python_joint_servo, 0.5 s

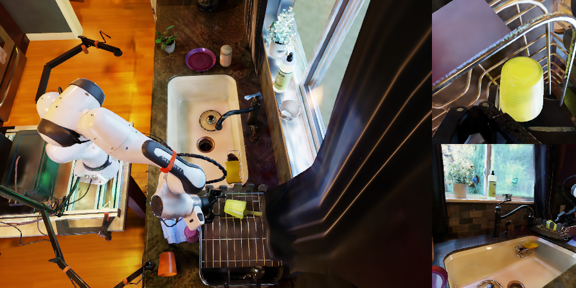R joints -42 12 15 -129 78 155 -71, 573 -249 125, 66 18 -73, 30 83 47, 77. Camera 522 -549 1284, 3 45 -89, 100 -3 2
arm.servo_j([-0.738, 0.205, 0.261, -2.251, 1.367, 2.699, -1.238])
arm.gripper.move(0.077)

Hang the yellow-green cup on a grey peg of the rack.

arm.servo_j([-0.704, 0.313, 0.279, -2.176, 1.422, 2.784, -1.287])
arm.gripper.move(0.076)
